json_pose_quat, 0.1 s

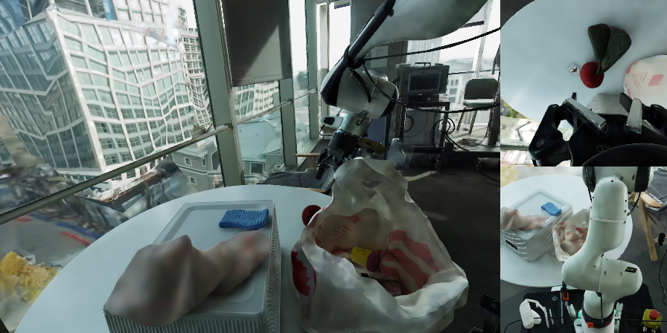R 632 -119 145, 17 43 -89, -93 37 0, 88. Camera 177 438 475, 79 -51 -33, -57 -81 -11
{"arm": {"position": [0.632, -0.119, 0.145], "rotation": [0.194, -0.543, 0.806, 0.133], "gripper": 0.088}}

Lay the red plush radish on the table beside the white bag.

{"done": true}
